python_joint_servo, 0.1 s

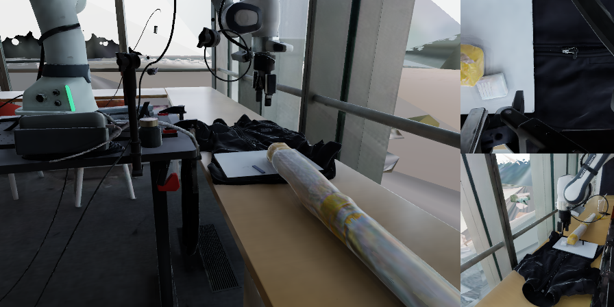R joints -5 32 1 -114 -1 148 -4, 607 -49 179, 0 0 -100, 0 100 0, 88. Camera 243 -1041 357, 23 92 -32, 97 -24 1
arm.servo_j([-0.094, 0.557, 0.014, -1.993, -0.016, 2.580, -0.077])
arm.gripper.move(0.088)

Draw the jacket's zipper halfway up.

arm.servo_j([-0.077, 0.603, 0.013, -2.003, -0.020, 2.637, -0.057])
arm.gripper.move(0.048)
